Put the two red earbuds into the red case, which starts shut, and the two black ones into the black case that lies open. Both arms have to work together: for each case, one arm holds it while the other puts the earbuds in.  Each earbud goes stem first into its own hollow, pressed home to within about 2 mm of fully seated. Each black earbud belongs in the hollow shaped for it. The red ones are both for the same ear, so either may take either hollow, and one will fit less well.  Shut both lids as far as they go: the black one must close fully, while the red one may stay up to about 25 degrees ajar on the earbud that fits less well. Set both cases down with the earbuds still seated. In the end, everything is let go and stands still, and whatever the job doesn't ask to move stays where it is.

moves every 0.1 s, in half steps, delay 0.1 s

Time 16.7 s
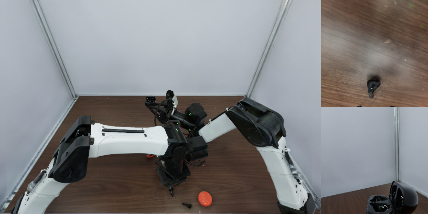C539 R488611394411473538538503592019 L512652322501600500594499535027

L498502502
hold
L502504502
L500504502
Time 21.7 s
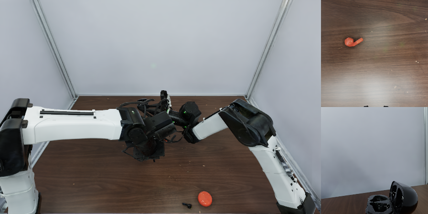C539 R480612389405472516515506599020 L494633344518591538598482497015

R498486506 L473356617575544471500
R498494504 L473352615577544471500
L473350613577544471500
R500504502 L477346609577546471500
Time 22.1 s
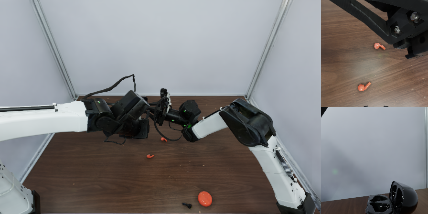C539 R479610389406470515514506599020 L485618360534574557594476475015

R500504502 L487348604575548471500
R500504502 L496352596571548473500
R500504502 L520376585561542477500
R500504502 L539398576549536480500
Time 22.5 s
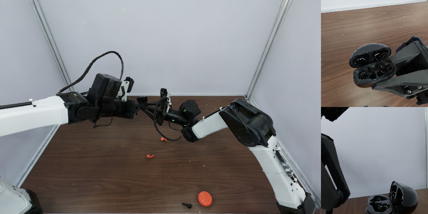C539 R479610389406471515514506599020 L477605378549554569587477456015

L554428556537530486500
L558450547529522487500
L543458528523516489500
L529454517523512487500
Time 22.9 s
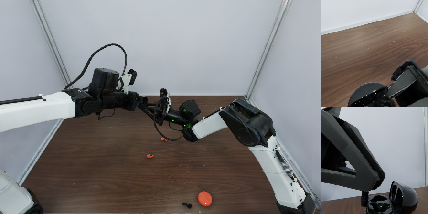C539 R479610390406471516515507599020 L481602385557546568582480446015

R498494494 L521446513523508487500
R498492494 L519444513521508487500
R500494494 L515448513521506489500
R500494496 L516450511519506489500
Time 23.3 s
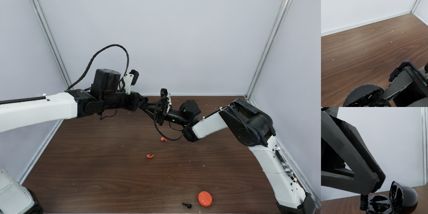C539 R480611391406472517516507598020 L482603386558545567580480444015

R500494496 L516450511519506489500
R500494496 L515450513519506489500
R500494496 L513452513519504489500
R500494496 L512456511516502491500
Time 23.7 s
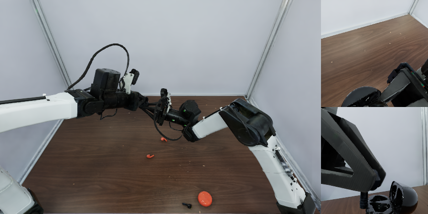C539 R480611391406472517516507598020 L483602386560543567579480442015

R498494494 L508464510512500491500
R500496498 L504476506506500494500
L500492502
L498502500
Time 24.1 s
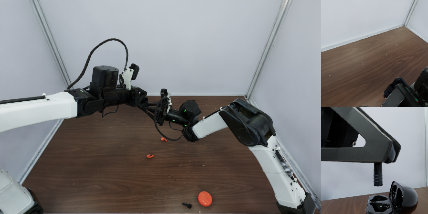C539 R479611390405471515514506599020 L485596388563536569578481440015

L496508498
L498510498
L498510496
L498510496
L498510496
L498510496
L498508496
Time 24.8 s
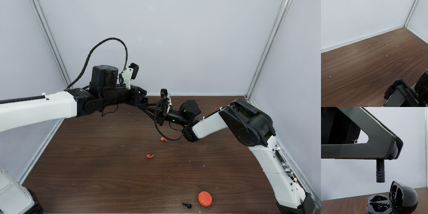C539 R479611390405471515514506599020 L485596388562535570578481440015

L500506498
hold
hold
hold
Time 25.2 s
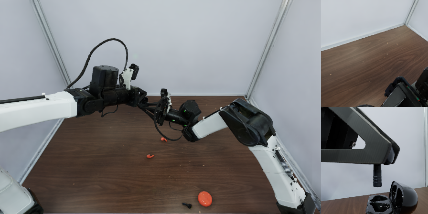C539 R480610390406471516515506599020 L484597388562536569578481440015

hold
R500500502 L502510502498500502500
R502500502 L504516502
R504500502 L504522504496500504500
R504500504 L506526504
R504500504 L506526504496500504500
